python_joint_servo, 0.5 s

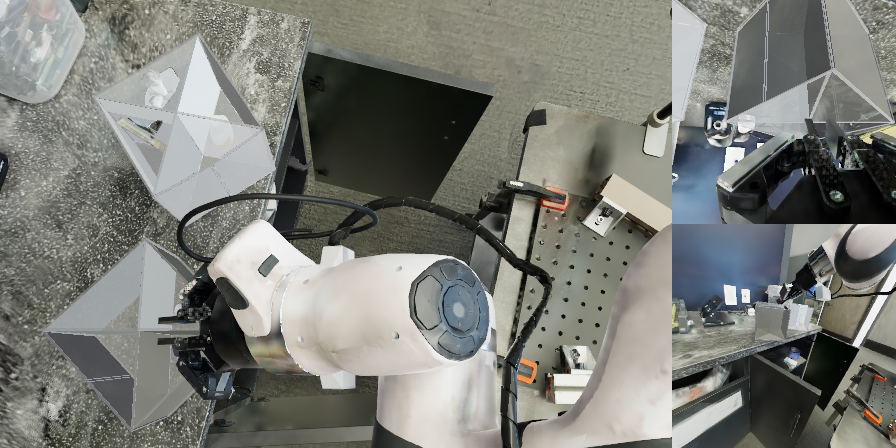R joints 18 21 1 -123 8 191 -7, 702 231 561, 69 23 -69, -31 95 1, 18. Camera 533 205 1208, 6 -20 -98, -96 -30 0
arm.servo_j([0.323, 0.365, 0.021, -2.143, 0.146, 3.333, -0.126])
arm.gripper.move(0.018)

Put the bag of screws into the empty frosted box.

arm.servo_j([0.413, 0.315, -0.185, -2.041, 0.196, 3.041, 0.011])
arm.gripper.move(0.031)
